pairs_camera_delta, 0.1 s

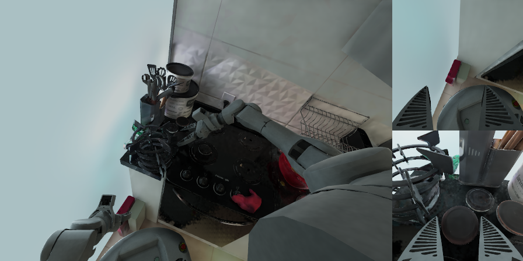R -80 36 842, -79 36 49, 13 -68 72, 90. L -369 383 722, -22 31 92, 97 12 19, 119. Base. Head -26 48. Camera 662, 22 -69 -69

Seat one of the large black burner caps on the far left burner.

R: position x=+0 y=-1 z=+0 grip=-1 | L: position x=+0 y=+0 z=+0 grip=-1
